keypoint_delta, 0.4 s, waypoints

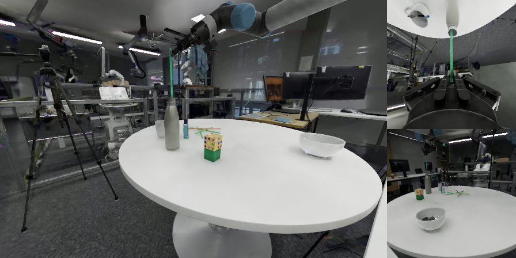R -79 -161 636, -79 58 -21, 26 1 -97, 7. Camera 270, 0 26 97, 100 -1 0

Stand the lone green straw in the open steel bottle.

R501605498502501494498500508
